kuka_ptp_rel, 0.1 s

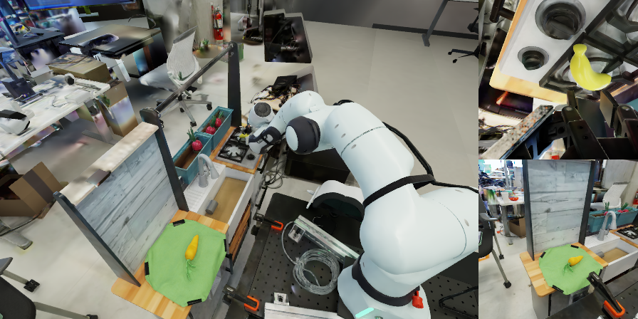R joints -46 78 -3 -60 -27 174 37, 591 -635 115, 33 -50 -80, 83 55 0, 28. Camera 218 343 911, 30 -66 -69, -91 -41 0

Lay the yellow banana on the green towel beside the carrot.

PTP_REL {A1 -0.18, A2 0.94, A3 0.44, A4 1.61, A5 0.24, A6 -0.72, A7 -0.66}
GRIP(28.4)
